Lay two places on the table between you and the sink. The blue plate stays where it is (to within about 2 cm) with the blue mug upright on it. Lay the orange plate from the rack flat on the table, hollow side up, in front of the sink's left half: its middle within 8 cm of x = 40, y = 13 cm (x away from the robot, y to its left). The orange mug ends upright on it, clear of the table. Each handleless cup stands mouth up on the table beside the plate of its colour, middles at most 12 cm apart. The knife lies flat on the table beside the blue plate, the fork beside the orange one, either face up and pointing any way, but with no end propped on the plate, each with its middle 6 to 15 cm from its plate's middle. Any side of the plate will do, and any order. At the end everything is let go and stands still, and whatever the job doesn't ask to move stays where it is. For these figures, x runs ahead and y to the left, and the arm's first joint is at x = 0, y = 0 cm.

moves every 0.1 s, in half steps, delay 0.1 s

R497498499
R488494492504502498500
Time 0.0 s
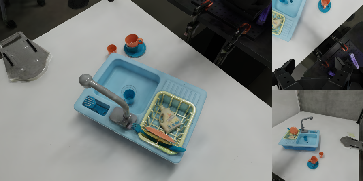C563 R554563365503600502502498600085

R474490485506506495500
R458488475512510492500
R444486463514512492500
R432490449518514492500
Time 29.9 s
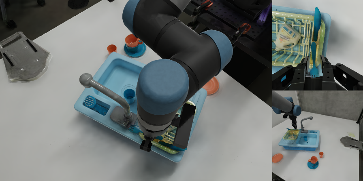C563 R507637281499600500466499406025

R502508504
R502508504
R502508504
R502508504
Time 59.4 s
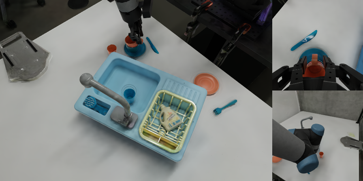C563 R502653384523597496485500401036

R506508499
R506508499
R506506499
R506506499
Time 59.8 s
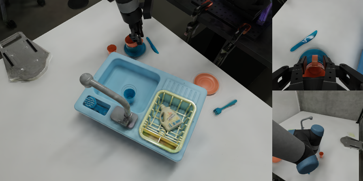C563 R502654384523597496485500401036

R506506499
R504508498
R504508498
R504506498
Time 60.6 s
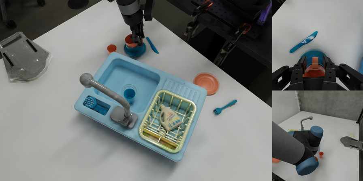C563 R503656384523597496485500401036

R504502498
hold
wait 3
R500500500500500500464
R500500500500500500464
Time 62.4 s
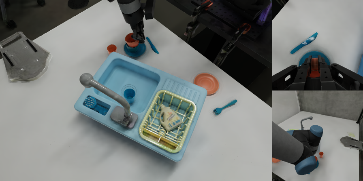C563 R504653384523597496485500401013

R497436499
R518412487503504507490
R538396472504510514490
R566400456507518525490
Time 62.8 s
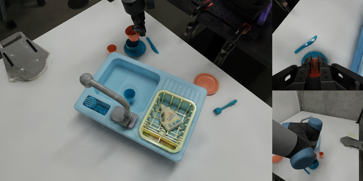C563 R506641383521598497483500401013

R578416448508522532490
R554454465506516524490
R519478485502506510490
hold
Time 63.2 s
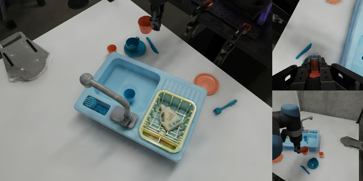C563 R517628375506600499472500404013

hold
hold
R505506491
R521526464
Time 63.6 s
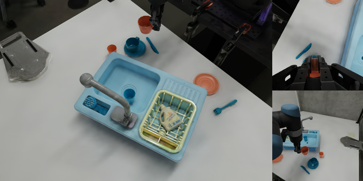C563 R517628375506600499473500404013

R550554425501502502490
R584578393502504504490
R618592375503504503490
R646596376503502503490
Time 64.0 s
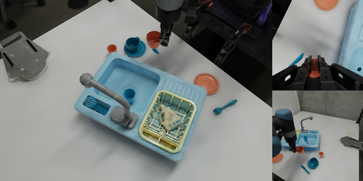C563 R527637361504600499471500404013

R666594387502502504490
R678586408500504504490
R676574433500504504490
R659558458
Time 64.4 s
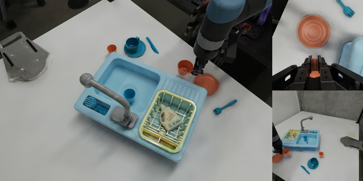C563 R557654341501600500469500405013

R624542478501502502490
R579526491
R535512500
R510504502
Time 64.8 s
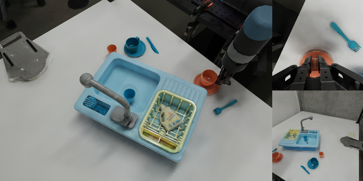C563 R577661336500600500468500405013

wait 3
R500504500
R502506499
R501506497
R498504496
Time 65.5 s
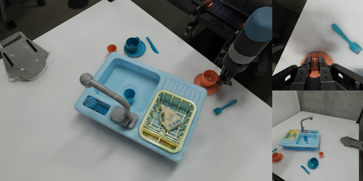C563 R578662337500600500468500405013

R498504496
R498506496
R498506496
R498504496
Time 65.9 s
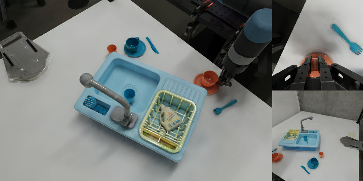C563 R578663336500600500468500405013

R498504496
R498504495
R498506495
R498504495
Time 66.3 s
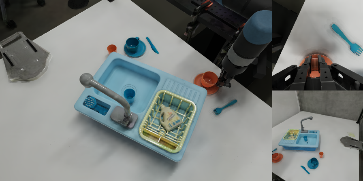C563 R578663336500600500468500405013

R498504496
R498502496
hold
hold
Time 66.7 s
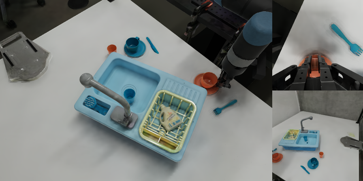C563 R578664336500600500468500405013

hold
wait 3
R500500500500500500540
R500500500500500500540
R500498500500500500540
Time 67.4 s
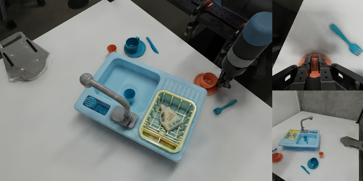C563 R578664335500600500468500405018

R500498500500500500535
R500494500500500500524
R500492500500500500512
R500478500
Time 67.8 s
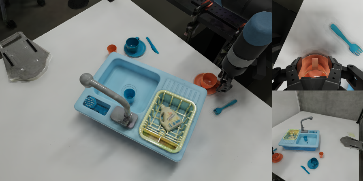C563 R578664335500600500468500405057

R500466500
R500444500
R501430502
R476410504500492500500
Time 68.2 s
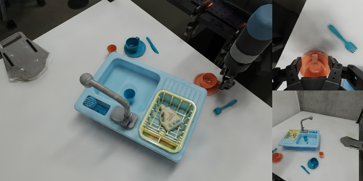C563 R578657335500600500468500405058

R451396509500482500500
R416402513498468501500
R402416515498460501500
R392426518498456501500
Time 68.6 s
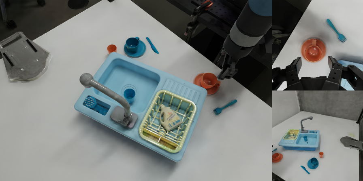C563 R568639337500600500481500402058

R392424518500456500500
R392424518500456500500
R392426518500454500500
R431452511498472501500
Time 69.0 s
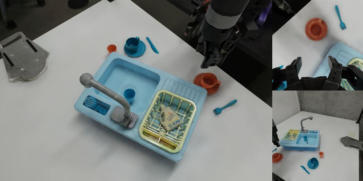C563 R548626340501600500510500401058

R470480507500490500500
hold
hold
hold
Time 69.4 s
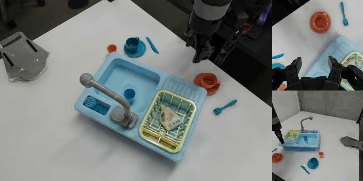C563 R542622341500600500519500402058

R492498497498496501500
R468502486500488500500
R433508468500476500500
R400520453500464500500
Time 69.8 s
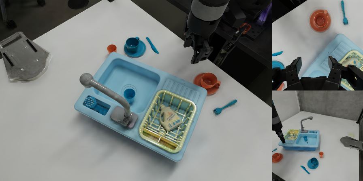C563 R539622339500600500523500403058

R379530444500454500500
R364544440500448500500
R359556438500446500500
R363566443500448500500
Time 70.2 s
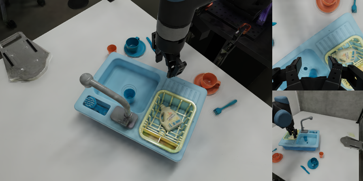C563 R517628329500600500551500414058

R374572449500452500500
R393570460500458500500
R419560470500466500500
R449540483500478500500
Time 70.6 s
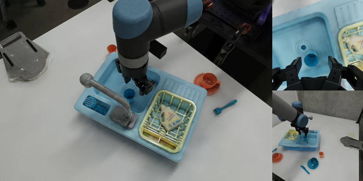C563 R495640320500600500574500433058

R477520493500490500500
R493506499
hold
hold
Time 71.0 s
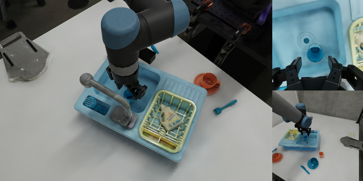C563 R491644318500600500578500438058

hold
R501506502
R501512502
R502514504
R503514503
R504514505
R503514503
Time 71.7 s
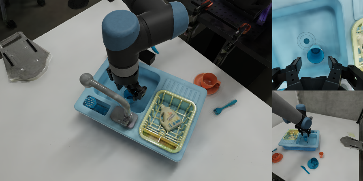C563 R490645318499600500578500438058

R503512503
R505510502
R505510502
R505510502
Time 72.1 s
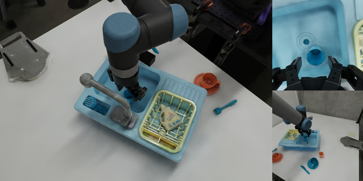C563 R491647318499600500578500438058

R503510503
R503508503
R505508502
R505508502
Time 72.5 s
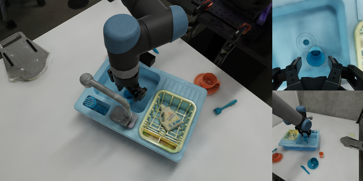C563 R491648318499600500578500438058

R505510502
R505510502
R505510502
R505508502
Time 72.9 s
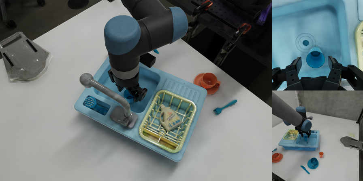C563 R491649319499600500578500438058

R505508502
R505508502
R503508503
R503506503
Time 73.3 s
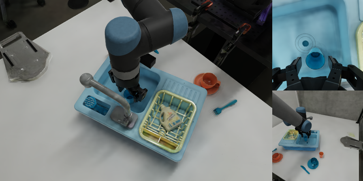C563 R491650319499600500578500438058

R503504503
R505502502
R504502500
hold
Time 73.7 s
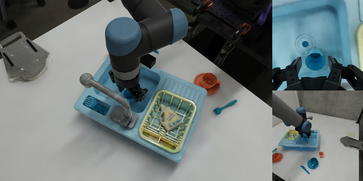C563 R491651319500600500578500438058

hold
hold
R500500500500500500460
R500498500500500500460
R500498500500500500460
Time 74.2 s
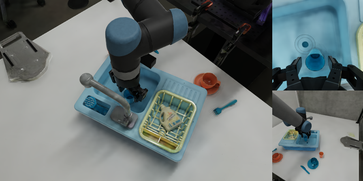C563 R491651319500600500578500438050

R500498500500500500460
R500498500500500500463
R500498500500500500463
R500498500500500500463
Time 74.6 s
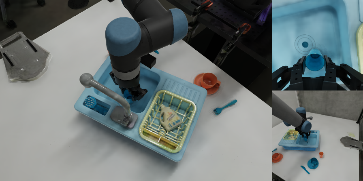C563 R492651319500600500578500438038

hold
R500486500
R500476500
R500450500
R497430499
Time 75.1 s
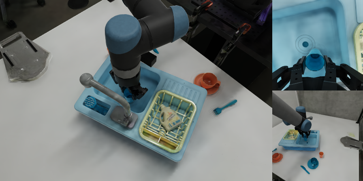C563 R492648319500600500578500438038

R497404499
R497394497
R497428499
R497468497
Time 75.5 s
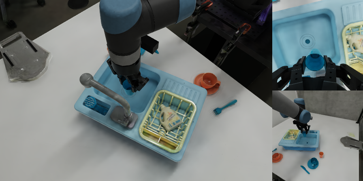C563 R492632319500600500578500438038

hold
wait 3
R499494522
R505486581
R522476652
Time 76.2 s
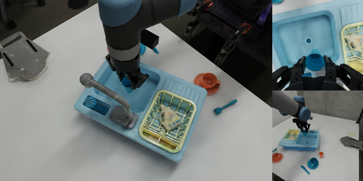C563 R492630322500600500578500438038

R545472699
R565476705
R570484672
R555492613
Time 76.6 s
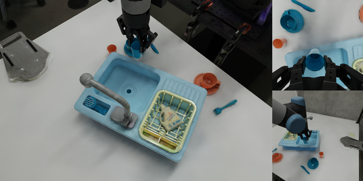C563 R501626355500600500578500438038

R527498551
R507500515
hold
hold
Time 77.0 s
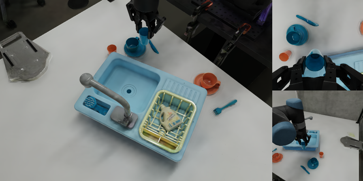C563 R506625365500600500578500438038

hold
R496520502
R491570500
R491628500
R498664501
R510658502
